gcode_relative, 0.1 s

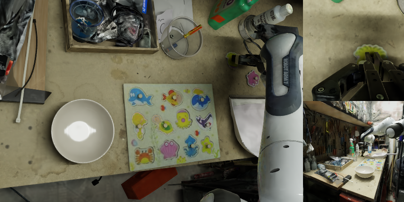R 689 -508 21, 34 1 -94, 4 -100 0, 11. Camera 444 203 715, 13 -48 -87, -6 -88 48

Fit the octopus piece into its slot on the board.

G91 G1 X-5.6 Y5.7 Z8.7 A-1.1 B0.7 C2.6 S0.0
